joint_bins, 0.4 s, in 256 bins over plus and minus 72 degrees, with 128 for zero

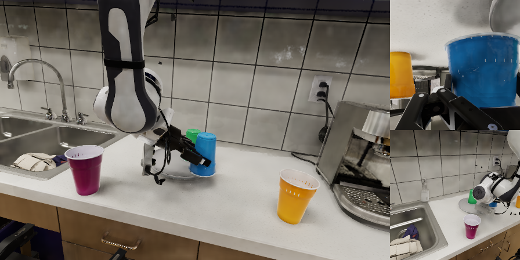R joints -22 26 15 -134 -113 123 154, 538 -211 219, 38 -78 -49, 90 43 1, 76. Camera -15 -265 476, 94 16 -29, 20 -98 9

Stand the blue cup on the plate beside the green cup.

133 137 131 136 129 124 126 223
